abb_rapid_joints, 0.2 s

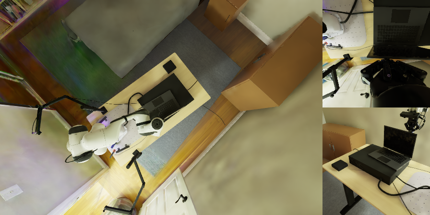R joints 149 -9 8 -126 0 116 73, 194 456 224, 1 -1 -100, 8 100 -1, 0. Camera 194 489 1452, -8 6 -99, 60 80 0
MoveAbsJ [149.4,-9.2,7.7,-126.2,-0.2,116.4,72.5], vmax, fine, tool0;
g_MoveTo 0.0;

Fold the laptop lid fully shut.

MoveAbsJ [148.8,-11.1,13.2,-129.2,2.3,117.8,77.6], vmax, fine, tool0;
